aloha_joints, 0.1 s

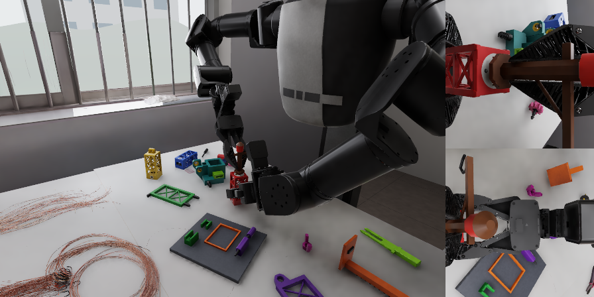R joints 96 -93 -51 -144 -44 17 3, 229 -108 130, 23 68 -70, 94 -33 -1, 14. L joints 106 154 47 -90 49 -19 -17, 230 -105 39, -29 -82 -50, -94 34 0, 43. Camera 712 435 479, -57 -73 -38, -79 61 1
[1.856, 2.691, 0.828, -1.563, 0.854, -0.337, -0.302, 0.46, 1.680, -1.629, -0.886, -2.509, -0.768, 0.293, 0.058, 0.15]

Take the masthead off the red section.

[1.856, 2.691, 0.828, -1.563, 0.854, -0.336, -0.302, 0.32, 1.668, -1.610, -0.895, -2.524, -0.769, 0.305, 0.075, 0.00]
